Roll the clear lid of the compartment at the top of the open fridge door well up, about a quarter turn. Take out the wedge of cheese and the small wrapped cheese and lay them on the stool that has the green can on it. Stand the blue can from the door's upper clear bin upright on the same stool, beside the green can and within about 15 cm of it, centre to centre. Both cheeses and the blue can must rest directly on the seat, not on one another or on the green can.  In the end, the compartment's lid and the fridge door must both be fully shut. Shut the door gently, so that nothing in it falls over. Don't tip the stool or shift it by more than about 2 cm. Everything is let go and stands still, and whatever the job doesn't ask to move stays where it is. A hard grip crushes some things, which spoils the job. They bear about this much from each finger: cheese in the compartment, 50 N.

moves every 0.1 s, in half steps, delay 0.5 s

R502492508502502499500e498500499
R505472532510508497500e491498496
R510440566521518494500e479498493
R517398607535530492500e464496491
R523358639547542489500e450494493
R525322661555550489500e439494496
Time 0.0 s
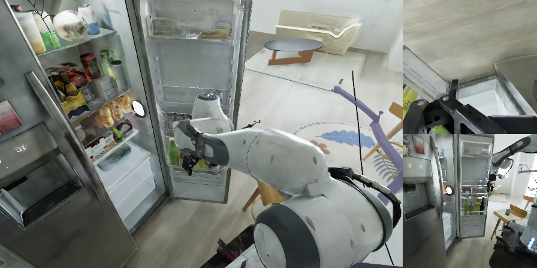C541 R496676394489599497425490435088e547582287

R521294670561554490500e431494504
R514272672566556492500e424494517
R509336624548540495500e444496522
R501326620549540499500e444496530
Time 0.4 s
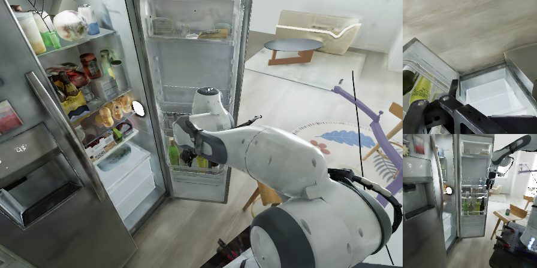C541 R496668403490599508419497441088e545582286

R496308621555542504500e443498536
R488270630565544509500e437498544
R477256622566542513500e439500550
R471262607563536518500e446502554
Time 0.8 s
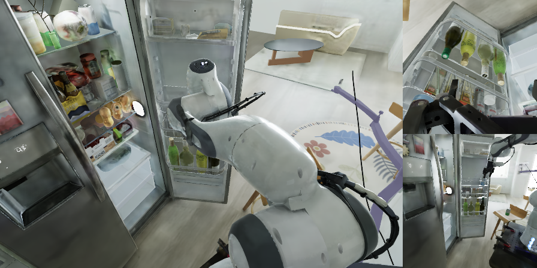C541 R499641423498593537408513462088e537581284

R469278591560530521500e456502558
R471302576553524521500e466502557
R475332561545518521500e477502552
R480366547536514517500e483502546
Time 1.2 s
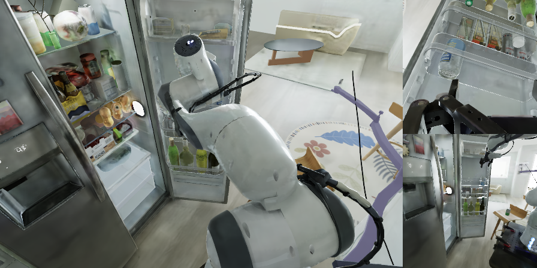C541 R497609441507576564402518489088e528581286

R489404534525508514500e492502538
R495440526515506508500e497500528
R501466518509504504500
R502478516506502500500
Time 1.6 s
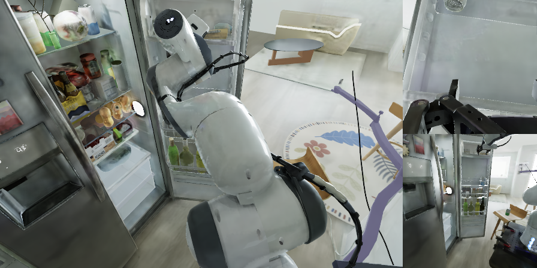C541 R492578452512555583401509508088e521581291

R501484512
R501486510
R501486510
R500488508
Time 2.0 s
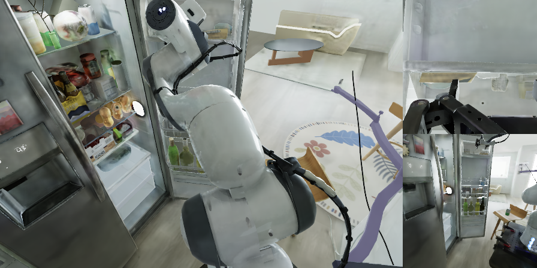C541 R490565455512546588401501513088e519582294

R502492506
R501496504
hold
hold
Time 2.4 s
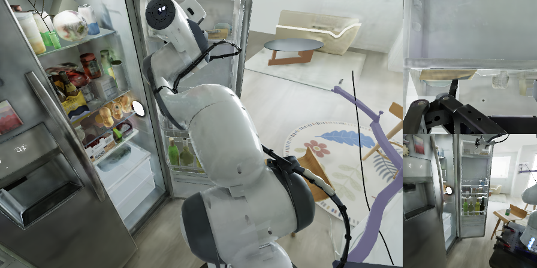C541 R490564456512545589401500513088e518582295

hold
hold
R506518521506500500492
R513536542512500499492
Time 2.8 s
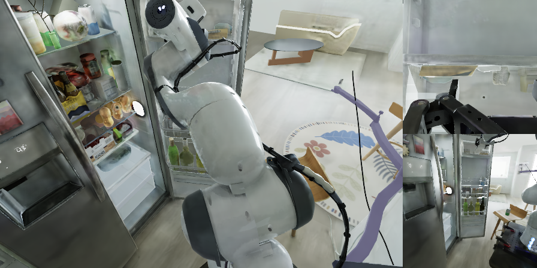C541 R490563457512544589401500514088e519582296

R521556563516500498486
R526570572516500498491
R521562561514500498494
R520558559514498498491
R518556559516498498491
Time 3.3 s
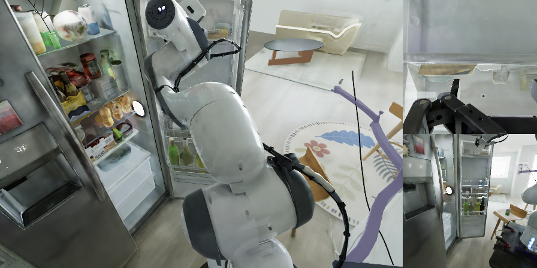C541 R490562457512543590401500514085e519582297

R515546548514500498495
R511536547508500500500
R508520544504498501500
R502498539
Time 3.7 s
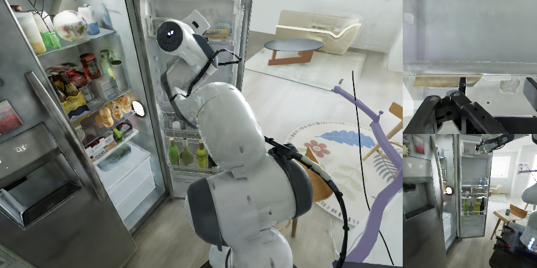C541 R493570469513534593401500514069e521582302

R504484536
R503472528
R501466520
R499452511
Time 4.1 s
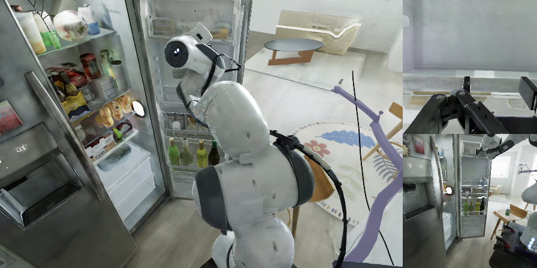C541 R496577477514527595401501514062e524582309

R497434505
R499416502
R496414499
R492420502493498498500
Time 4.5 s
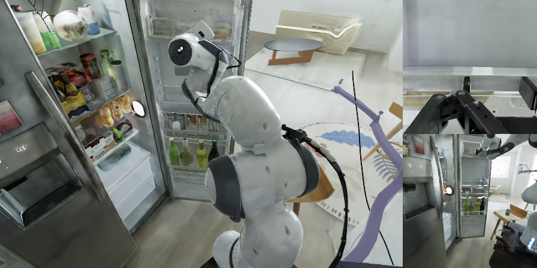C541 R497574481512525596401499513062e530583315

R488426503493498498500
R487436512491496498500
R485444521491496498500
R485452529491494498500
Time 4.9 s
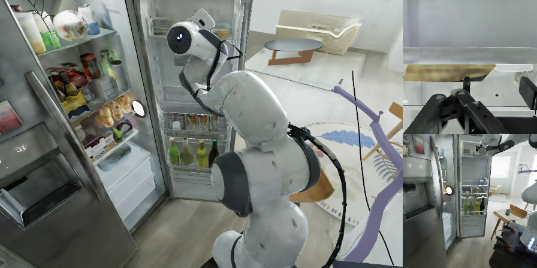C541 R498566482513524596401499514062e532583317

R485458535491494496500
R472482512493494496500
R458502489493494496500
R453516471492496494500
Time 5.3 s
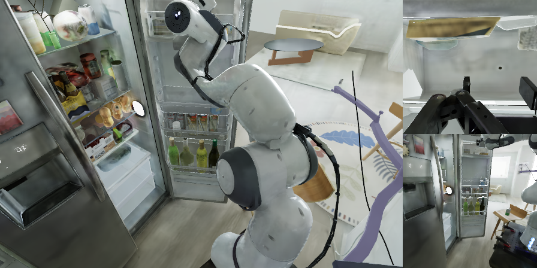C541 R499550481515523596401498515062e535586323

R451520457490492492500
R454526452486490493500
R460532453485488492500
R466532459487488489500
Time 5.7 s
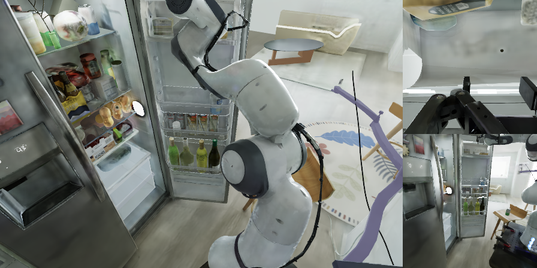C541 R500542484513523596401497514062e536589331

R470536467487490489500
R471538470487490491500
R473534476489492491500
R473534478483482490500
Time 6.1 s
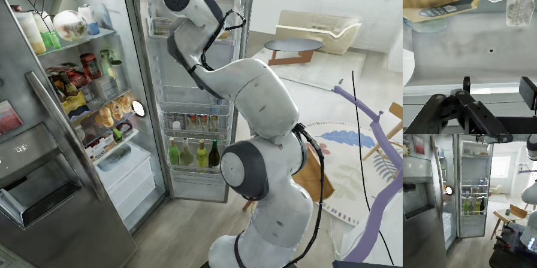C541 R495541481509526596401496511062e536588329

R474536480475470490500
R476534482469460492500
R479532483464454491500
R475528486473464493500
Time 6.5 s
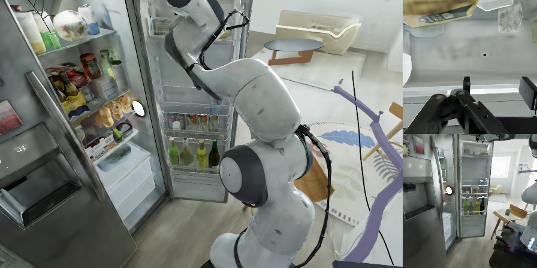C541 R494542477506529596400497507062e535586325

R470524489480472495500
R462526492487480497500
R458526489489484497500
R457524487491488496500
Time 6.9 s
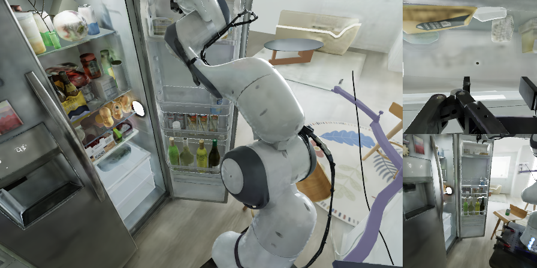C541 R493544475496538593400499496062e537586324

R461522486490488494500
R468518488493492496500
R481510493495496497500
R496504499
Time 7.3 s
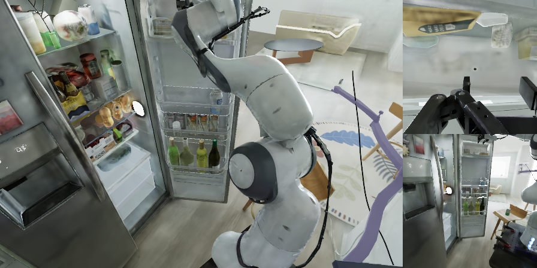C541 R496544475488543590401499487062e540587327

R507502502
R509500504
R507500502
hold
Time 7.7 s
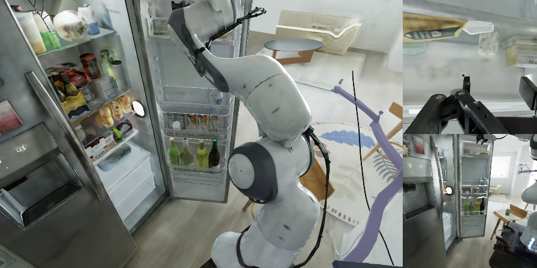C541 R490547473484547587402499482062e539588328

hold
hold
hold
hold
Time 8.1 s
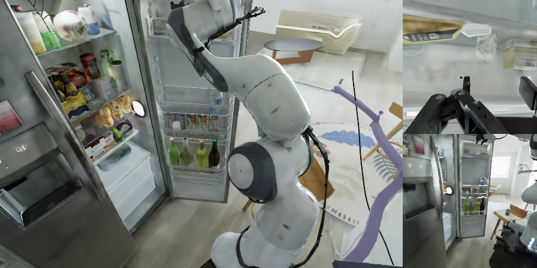C541 R490547473484547586402500482062e539588328

hold
R497516519504490499500
R494532539504480501500
R492552562507468502500
R490564579509462504500
R491552565508466506500
R481550561508466508500
R472544557508464508500
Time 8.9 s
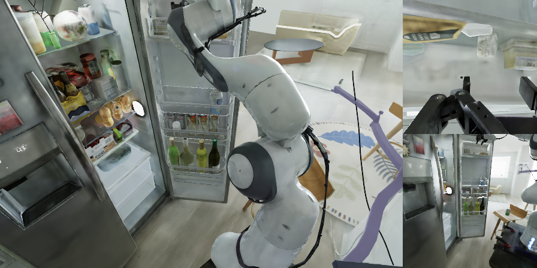C541 R490547473484547587402500481062e539588328

R466538557510468508500
R462534558508474508500
R465526555508482508500
R469518552506490507500
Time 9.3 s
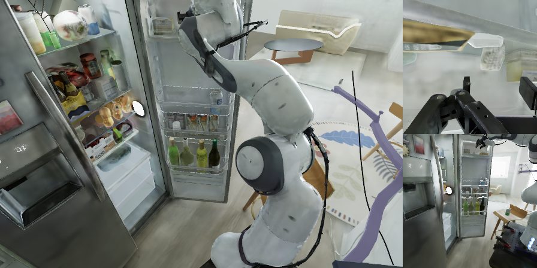C541 R491556483472546584405501468062e544592335

R475510546507494504500
R480506543507498502500
R489502536506500500500
R494500533506500500500
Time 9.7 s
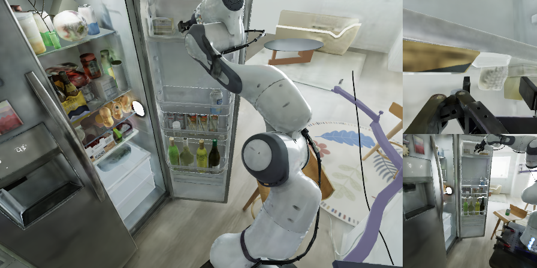C541 R487564491460544580410501455062e547597342

R500498525506500500460
R505496519504500501460
R508496514504502501460
R508496512504502499460
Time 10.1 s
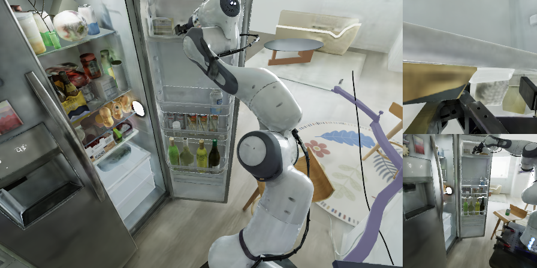C541 R483568496456543579412499452062e545601348

R505498511504502499461
R505498511504502499464
R505498509502502501464
R502498508502500501464
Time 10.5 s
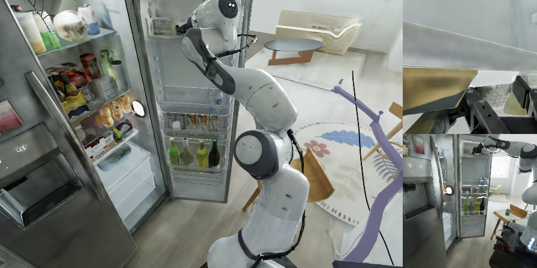C541 R482569498456542579412499452043e543603350

R499498504
hold
hold
hold
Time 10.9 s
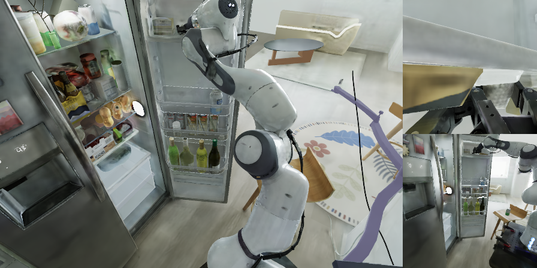C541 R483568499457542580412500452036e543604351

R501478487501504502490
R504456476498508501490
R509456448498524501490
R512466422496540499490
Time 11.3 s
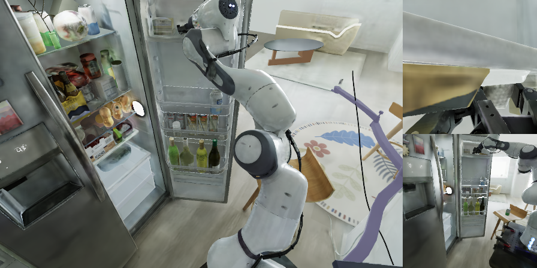C541 R483568500457541580412501452036e543604352

R517484402493552496490
R525506392491560490490
R542526393491566488490
R560540399491570488490
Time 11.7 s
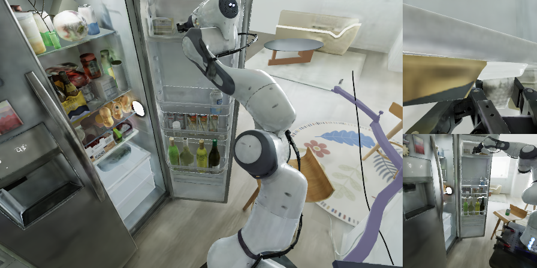C541 R483566499457540581412499453036e543603350

R586548410491570490490
R605552420492566492490
R607552436492558492490
R617548443494558493490
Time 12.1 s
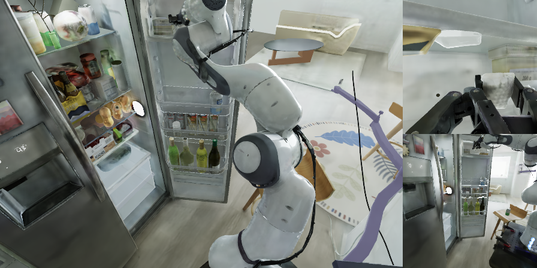C541 R480557486470540587405496469036e541594338

R624542444496556495490
R629538440497554497490
R630536436496552499490
R628534430494552502490
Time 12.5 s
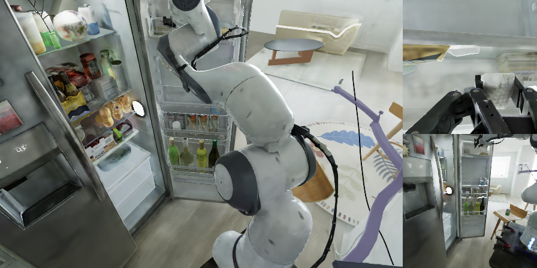C541 R485557473493543590400497493036e531584318

R623534427494552502490
R591532444495538504490
R559530465495524504490
R514528496497504503490
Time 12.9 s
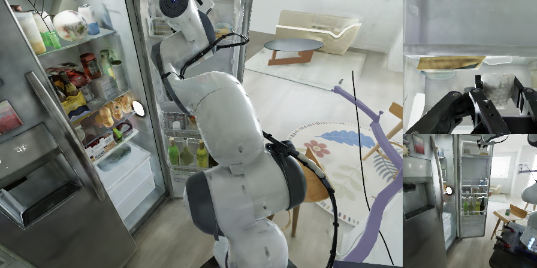C541 R497560466513544589401500514036e518582305

R483524521497490503490
R461522540497478505490
R444518554497470503490
R441512564497466503490
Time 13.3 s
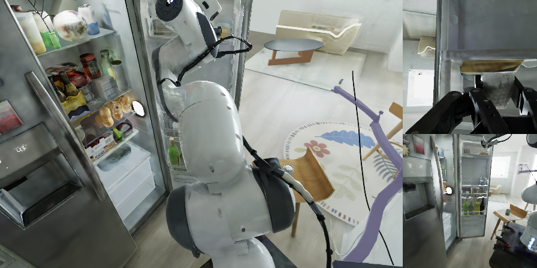C541 R508561459529544585405501531036e511583298

R440506568497464503490
R470502556497474503490
R505502534497488503490
R535502513499500502490
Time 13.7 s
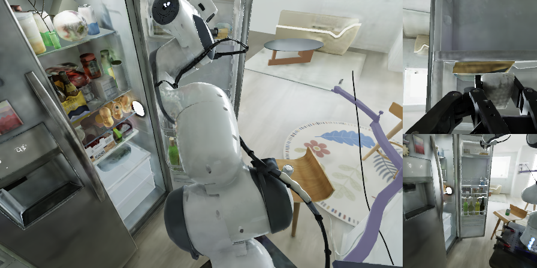C541 R503562460524543587404501527036e512583299

R563506487498516501490
R582514467496528499490
R598520449496536499490
R607528436494544500490
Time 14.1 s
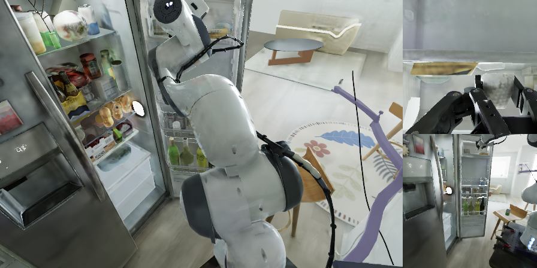C541 R491562467510544589401500511036e518582305

R611532428492548502490
R607534428492546502490
R590532440495538504490
R581532447495534504490
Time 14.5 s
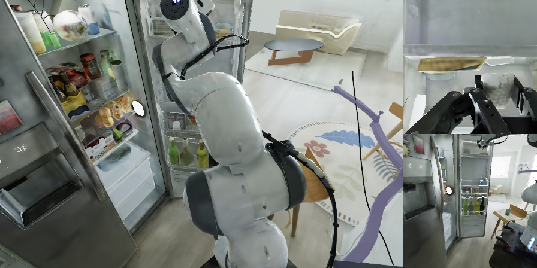C541 R497560467512543589401499514036e518582305

R576532452495530504490
R573532457493528506490
R568530461495526505490
R563530464495524505490
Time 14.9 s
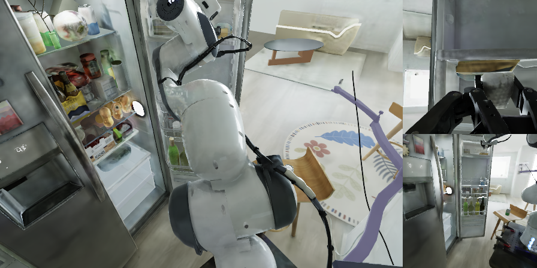C541 R508561460527544586405501530036e512583299

R558528468495522505490
R554528471495520505490
R553526473495518505490
R553526473495518505490
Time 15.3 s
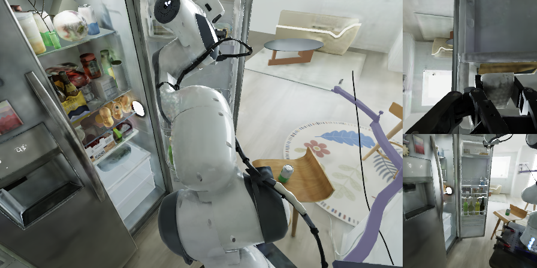C541 R514562455536544582408501540036e508584295

R553526473495518505490
R546526477495516505490
R540526481495514505490
R537524484495514505490
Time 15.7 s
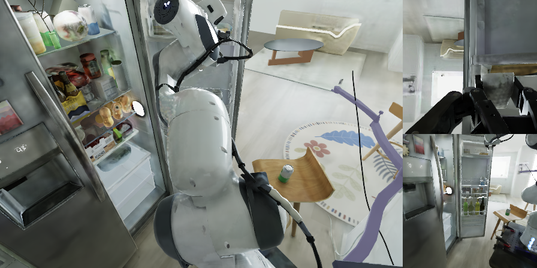C541 R517562452540544580411501545036e507585293

R537524484495512505490
R536524486495512505490
R530520488497510503490
R520512490498506501490
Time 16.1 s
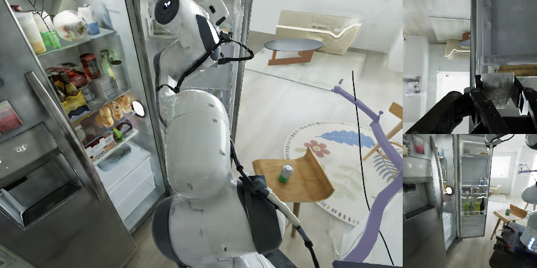C541 R520562451543545579412501547036e506585292

R509506494
R501502496
hold
hold
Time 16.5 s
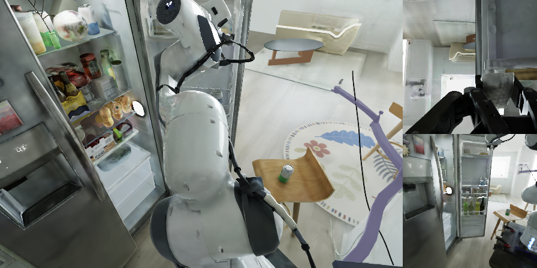C541 R523564450545547576414500550036e505585292

hold
hold
hold
R499500504
